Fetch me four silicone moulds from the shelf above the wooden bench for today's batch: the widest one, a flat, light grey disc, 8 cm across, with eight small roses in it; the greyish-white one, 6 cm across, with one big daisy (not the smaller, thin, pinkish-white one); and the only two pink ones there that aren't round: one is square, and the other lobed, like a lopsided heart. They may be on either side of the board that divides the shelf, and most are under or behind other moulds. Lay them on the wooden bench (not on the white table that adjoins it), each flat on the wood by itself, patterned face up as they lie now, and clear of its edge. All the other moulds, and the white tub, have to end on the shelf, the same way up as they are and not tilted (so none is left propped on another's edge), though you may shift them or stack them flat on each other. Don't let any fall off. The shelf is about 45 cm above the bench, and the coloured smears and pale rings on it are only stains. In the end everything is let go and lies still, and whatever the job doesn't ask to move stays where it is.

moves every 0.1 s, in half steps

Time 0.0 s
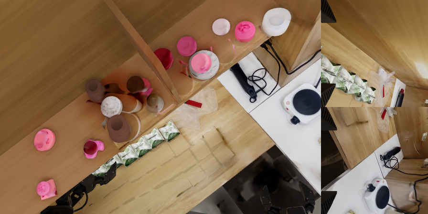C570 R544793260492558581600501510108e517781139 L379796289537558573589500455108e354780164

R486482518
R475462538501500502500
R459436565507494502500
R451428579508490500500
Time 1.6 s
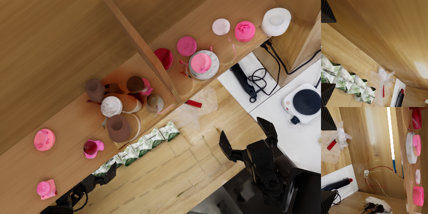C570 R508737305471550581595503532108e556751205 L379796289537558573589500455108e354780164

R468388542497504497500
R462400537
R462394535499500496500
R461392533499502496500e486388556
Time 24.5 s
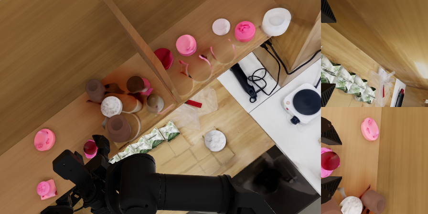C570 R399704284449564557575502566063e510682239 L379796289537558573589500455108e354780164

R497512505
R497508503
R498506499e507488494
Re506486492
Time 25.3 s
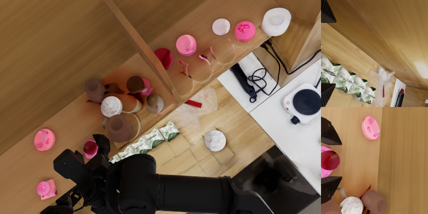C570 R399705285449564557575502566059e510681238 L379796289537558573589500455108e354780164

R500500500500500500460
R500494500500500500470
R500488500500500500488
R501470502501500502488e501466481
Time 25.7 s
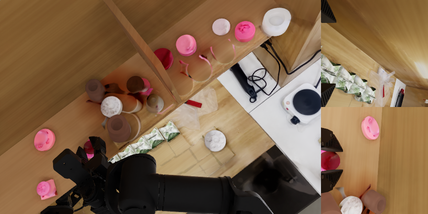C570 R399704284448565556575502566036e510680237 L379796289537558573589500455108e354780164

R498458501501500502488e498456476
R504468507
R503488505
hold
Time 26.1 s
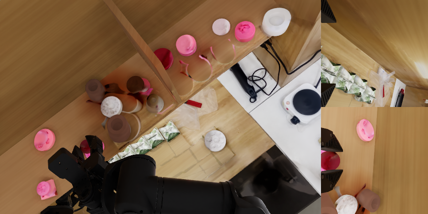C570 R399699285448564557575502566036e510675235 L379796289537558573589500455108e354780164

hold
hold
R483504484
R467510463
R455514448
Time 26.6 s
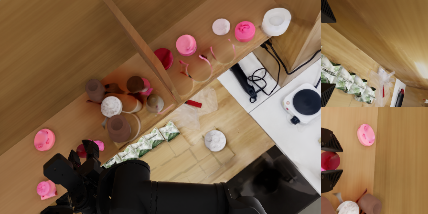C570 R395700281449564557576503565036e508674235 L379796289537558573589500455108e354780164

R457512447
R472506466e484478488
R476506471e488476485
R479506477
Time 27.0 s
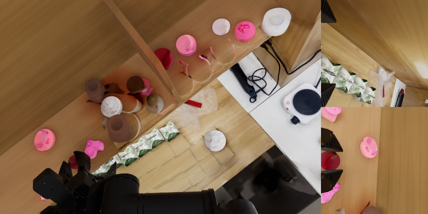C570 R389702274448564557575503566036e504672233 L379796289537558573589500455108e354780164

R476510471
R482508478
R488512485
R493514489e497488490
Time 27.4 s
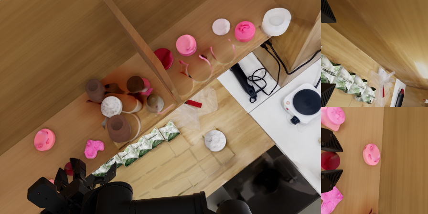C570 R385704269448564557575503566036e501671233 L379796289537558573589500455108e354780164

R494516493e499484490
R497512497
R497510495
R496512493
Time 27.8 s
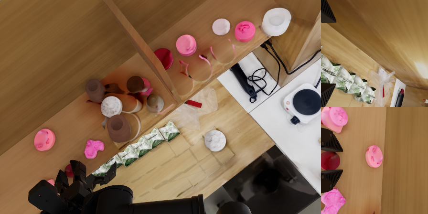C570 R384706268448564557575503566036e501669232 L379796289537558573589500455108e354780164

R496512493
R497510497
R498506499e498490492
Re500488492
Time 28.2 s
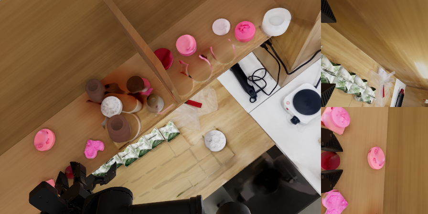C570 R384708268448564557575503566036e501669231 L379796289537558573589500455108e354780164

hold
hold
hold
hold
R500496500500500500540
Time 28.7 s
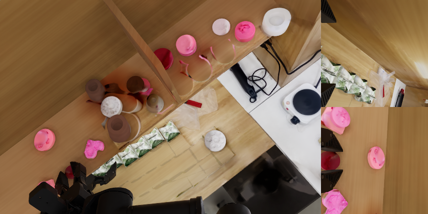C570 R384708268448564557575502566039e501668231 L379796289537558573589500455108e354780164

R500494500501500498540
R518484504502504499540
R535474505503508503522
R554478515505512505510
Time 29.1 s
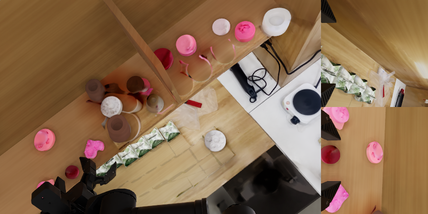C570 R389704269450563560578502563081e504667230 L379796289537558573589500455108e354780164

R561488521505516505500
R539496514503510503500
R529498517500506500500
R533494522499506498500
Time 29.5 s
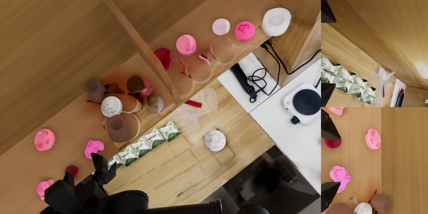C570 R397703272454561564582502557083e510667230 L379796289537558573589500455108e354780164

R535492524499508498500
R523494517
R519480526502510501500
R523466539505516505500
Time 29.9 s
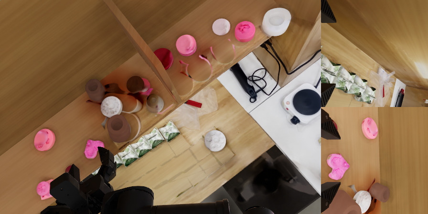C570 R402700277458560568586502552083e513667229 L379796289537558573589500455108e354780164

R515474527505510503500
R505492511
R501498504
hold
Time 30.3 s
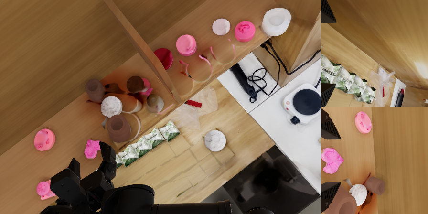C570 R404698280460559570587502549083e513667229 L379796289537558573589500455108e354780164

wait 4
R494518508500502500500
R492532515
R491538513498504501500
R492532510
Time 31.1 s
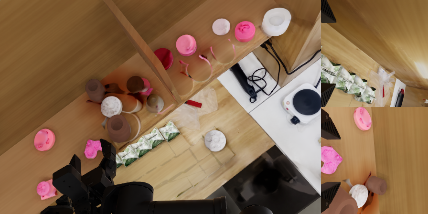C570 R402702283461558571588502547083e511668230 L379796289537558573589500455108e354780164

R494526508
R496522507
R495518505
R495516503
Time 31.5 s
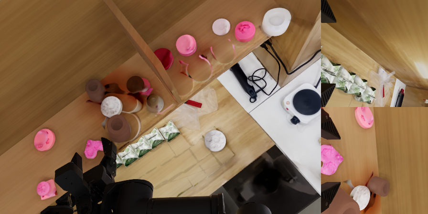C570 R402706284461559571588502547083e510670231 L379796289537558573589500455108e354780164

R495514503
R497514503
R497514505
R497510503
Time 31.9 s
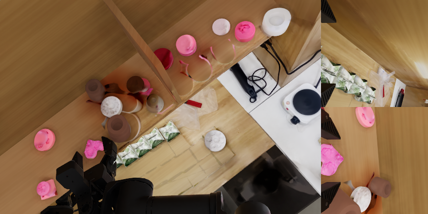C570 R401708285461559571588502547083e510671232 L379796289537558573589500455108e354780164

R498506501
hold
hold
hold
R499502498500500500462
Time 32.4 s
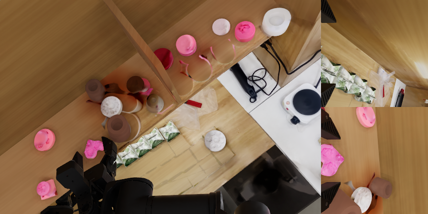C570 R401708285461559571588502547079e510671232 L379796289537558573589500455108e354780164

R498504499500500500462
R498504499499500498470
R499502498499500498482
R499498498500500500482
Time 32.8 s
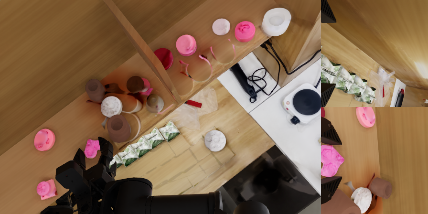C570 R400708285461559571588502547063e509671232 L379796289537558573589500455108e354780164

R499492498500500500482
R506474490
R509458481
R507464488
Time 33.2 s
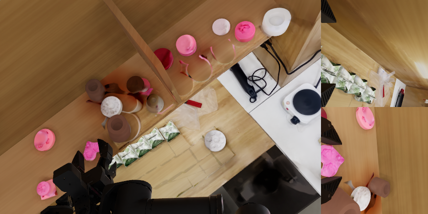C570 R401704283461559571588502547063e510669231 L379796289537558573589500455108e354780164

R503482497
R502496499
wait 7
R523498492
R545496484
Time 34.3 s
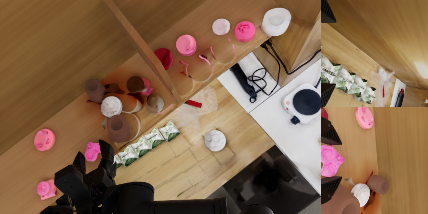C570 R405703282461559571588502547063e514669230 L379796289537558573589500455108e354780164

R558494478500498500490
R562496475500496500490
R564500475500492500490
R563504473500490500490e575534492
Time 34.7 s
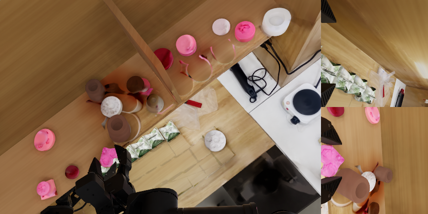C570 R418702277459559570587501550063e527671227 L379796289537558573589500455108e354780164

R561512473500486500490e577546494
R557520474498480501490
R549538481498480501490
R538552488501480502490
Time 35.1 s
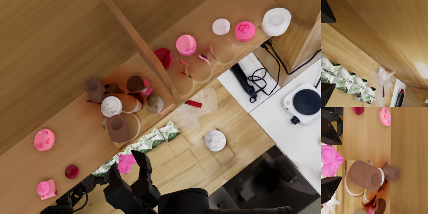C570 R428707273449558564579502561063e542679224 L379796289537558573589500455108e354780164

R522568490500484500490
R515572496498492501490
R507578496
R506578498e509556518
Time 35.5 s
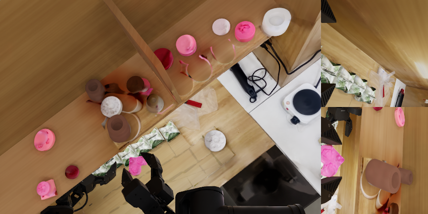C570 R431720272446558561576501566063e548689224 L379796289537558573589500455108e354780164

R503578495498502499490e501558520
R501578496498504499490
R498578494498504499490
R500580492496504499490
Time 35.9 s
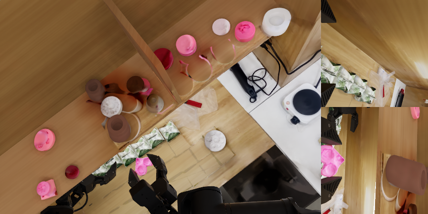C570 R432734273448558563578501563063e549699227 L379796289537558573589500455108e354780164

R500580492496504499490
R500578492498504499490
R497580490498504499490e493566512
R499580488e494572510
